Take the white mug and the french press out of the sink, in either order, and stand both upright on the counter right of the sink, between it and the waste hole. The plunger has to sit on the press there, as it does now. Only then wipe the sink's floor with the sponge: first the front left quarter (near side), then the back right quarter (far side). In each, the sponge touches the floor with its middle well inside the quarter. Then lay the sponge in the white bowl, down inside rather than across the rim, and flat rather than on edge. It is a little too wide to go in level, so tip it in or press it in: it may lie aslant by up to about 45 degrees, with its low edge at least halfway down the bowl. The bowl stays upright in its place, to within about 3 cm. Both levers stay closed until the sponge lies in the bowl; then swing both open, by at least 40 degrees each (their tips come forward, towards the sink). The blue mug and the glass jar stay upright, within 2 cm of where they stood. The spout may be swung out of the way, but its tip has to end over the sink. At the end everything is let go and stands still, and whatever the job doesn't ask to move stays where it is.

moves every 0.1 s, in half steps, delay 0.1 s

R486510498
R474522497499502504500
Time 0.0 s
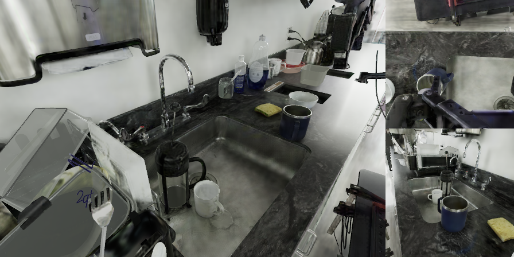C531 R580534363522597508432522430088e662463288

R443548490500504508500
R417568484499506512500
R390592476498506514500
R372608473497508516500
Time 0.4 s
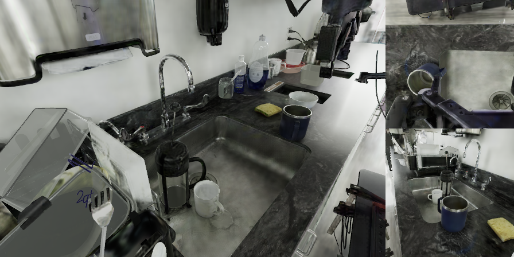C531 R573541363518598508430519431088e659462290

R363618471497508516500
R358622471497510518500
R358622471497510518500
R358620473497510518500
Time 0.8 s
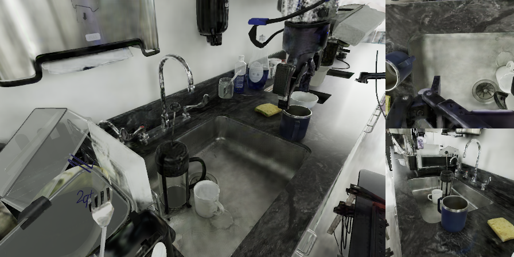C531 R550560359508599508427511433088e646459299

R360622474497510518500
R360624474499510518500
R361626476501510517500
R362630481504510516500
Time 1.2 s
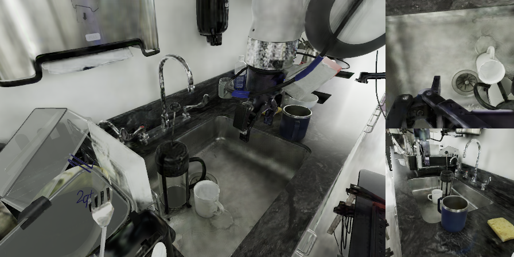C531 R533576355499600508424505436088e632458308

R363634483508510515500
R363638485509510513500
R374636488509510511500
R386632492507508510500
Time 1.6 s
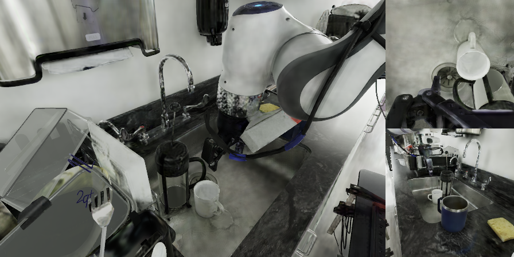C531 R515596352492599513421502439088e614463320

R412618503506508508500
R432606513505506506500
R453578518503504503500
R466556517
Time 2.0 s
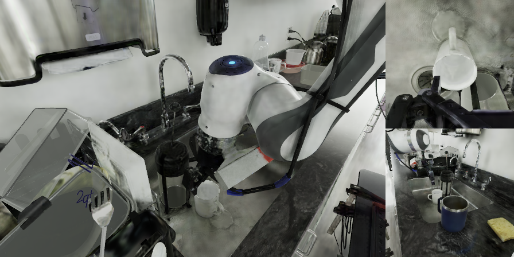C531 R504614351489598516419500441088e598472328

R475530514
R483512510
R486500506
R488496505
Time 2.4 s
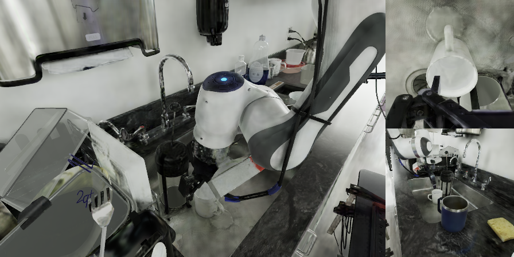C531 R502619353488598515419500441088e593476330

R490498505
R493498504
R495500503
hold
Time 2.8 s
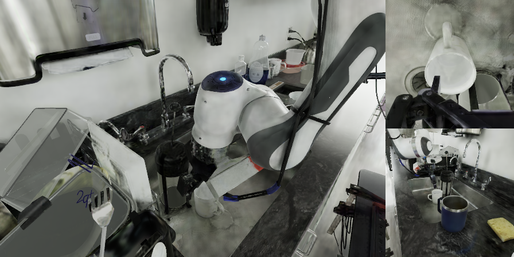C531 R501619353488598516419500442088e592477330

hold
hold
hold
hold
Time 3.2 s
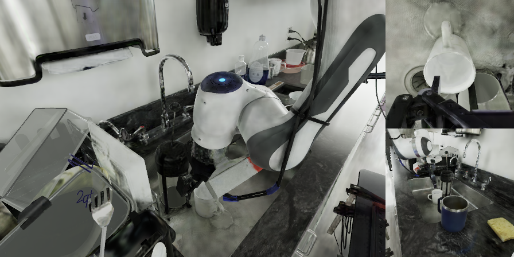C531 R501619353488598517419500442088e592477330

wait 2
R498514501500500500477
R493528504500500500477
R490544505500500500460
R486554506500500500470
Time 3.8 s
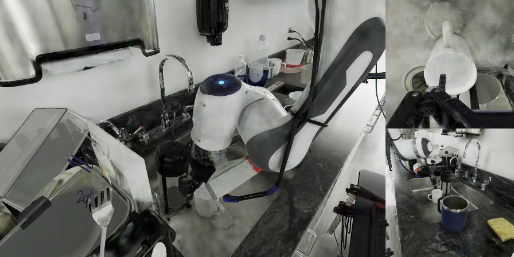C531 R501621353488598517419501442070e591478330

R484558506499500502481
R484556506499500502492
R486548506
R488540507
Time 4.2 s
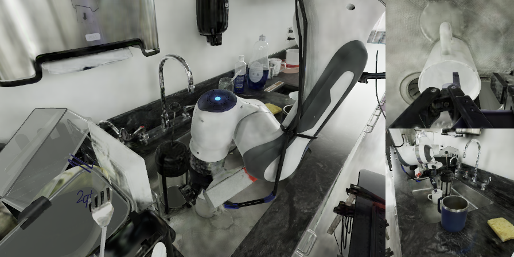C531 R500629354489598517419501442045e586483331

R488524505
R491512502
R492502500
R494498498
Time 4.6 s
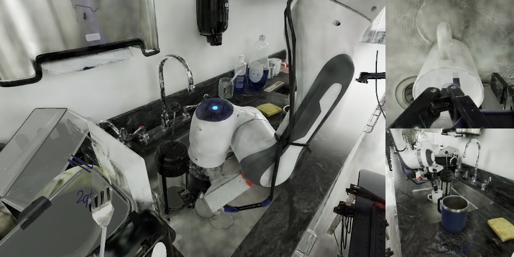C531 R499633355489598517419501442045e583486332

R496498499499500502460
R498498499499500502460
R500500500499500502460
R500500500498500499468
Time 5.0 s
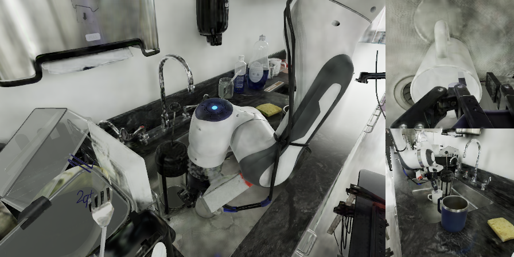C531 R498633355488598517419500442027e583486332

R502500499498500499478
R502500499498500499488
R502502499498500499493
R502502499498500499493
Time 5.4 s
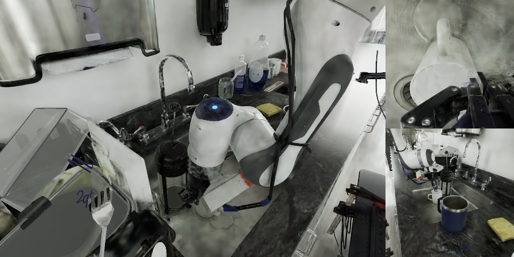C531 R498633355488598517419500442007e583486332

R502502499498500499493
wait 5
R501502496
R501488496
R501476496
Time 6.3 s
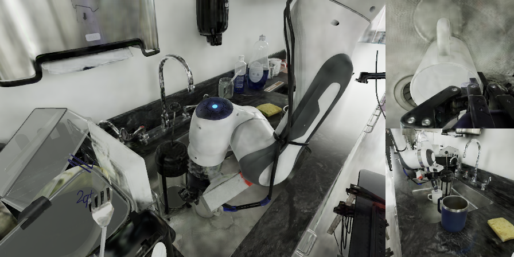C531 R498633356488598517418500442007e584486333

R501456496
R503438497
R504432499
R508430502
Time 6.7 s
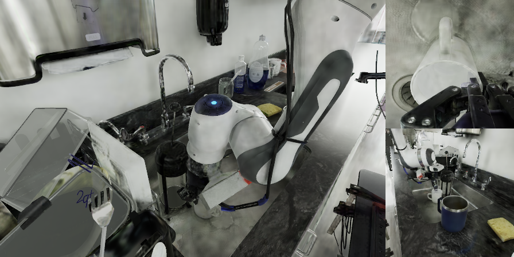C531 R497631355487598515418498442006e584485333

R511438505507500498494
R512448508507500498494
R512456508507500498493
R510460507
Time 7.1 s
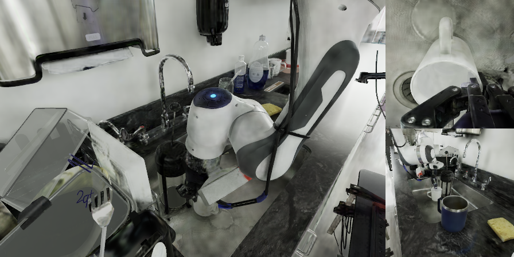C531 R497628354487598515418498442006e586483333

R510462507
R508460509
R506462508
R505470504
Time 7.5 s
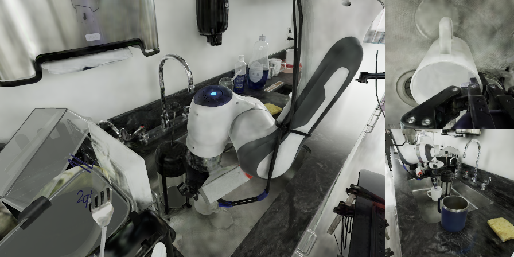C531 R498626355488598516418499442006e587482332

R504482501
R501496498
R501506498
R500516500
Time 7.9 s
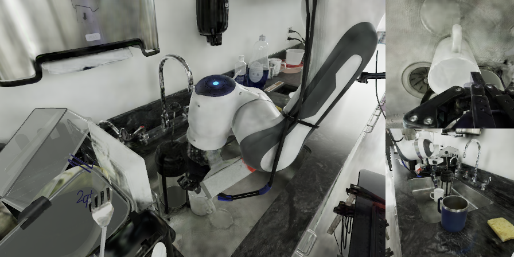C531 R498621355488598518418500442000e590479331

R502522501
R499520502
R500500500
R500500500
